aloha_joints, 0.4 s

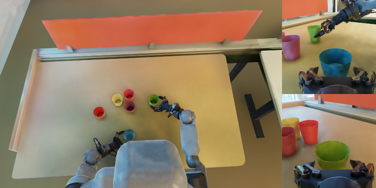R joints 126 -74 -148 75 -7 -11 -53, 583 -131 41, 59 65 -47, 74 -67 0, 89. L joints 85 -66 -21 -100 -1 -3 39, 333 49 44, 52 -77 -36, -83 -56 0, 89. Camera 14 -24 1375, 43 -1 -90, -5 -100 -1
[1.489, -1.146, -0.360, -1.746, -0.014, -0.055, 0.673, 1.00, 2.195, -1.296, -2.581, 1.312, -0.121, -0.185, -0.926, 1.00]

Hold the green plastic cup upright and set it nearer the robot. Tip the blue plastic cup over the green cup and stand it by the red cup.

[1.463, -1.157, -0.343, -1.720, -0.005, -0.056, 0.676, 0.54, 2.218, -1.304, -2.595, 1.276, -0.128, -0.171, -0.923, 0.54]
